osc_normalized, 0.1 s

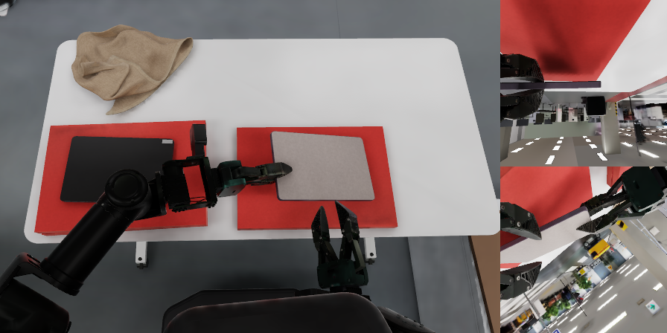R 306 -174 144, 99 4 -13, 12 -65 75, 37. L 394 -89 124, 20 -93 -30, 4 -30 95, 10. Camera 147 15 884, 33 -3 -95, -3 -100 2

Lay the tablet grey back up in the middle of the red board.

[-0.048, -0.018, -0.017, 0.184, 0.026, -0.033, 0.22, -0.007, 0.000, -0.045, -0.035, -0.013, -0.058, 1.00]
